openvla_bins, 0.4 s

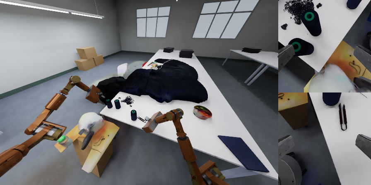R 61 262 645, -38 48 79, 64 -49 60, 84. L -345 73 753, 50 59 64, 26 61 -75, 84. Base. Head 0 39. Camera 726, -1 -78 -62

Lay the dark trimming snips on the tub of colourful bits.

128 128 128 128 128 128 254 128 128 128 128 128 128 255 143 122 131 128 128
